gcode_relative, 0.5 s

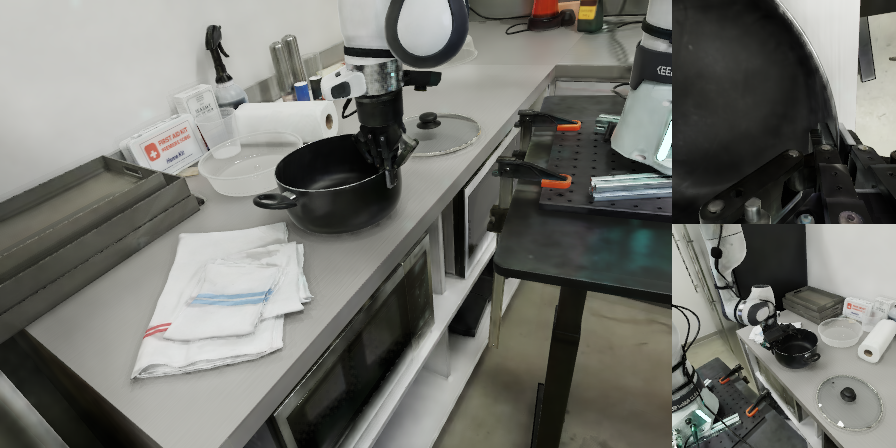R 403 72 89, 0 0 -100, -97 25 0, 4. Camera 117 720 476, 45 -71 -55, -89 -43 -17

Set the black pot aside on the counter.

G91 G1 X-18.1 Y-88.7 Z62.6 A-0.5 B-1.7 C0.1 S0.3
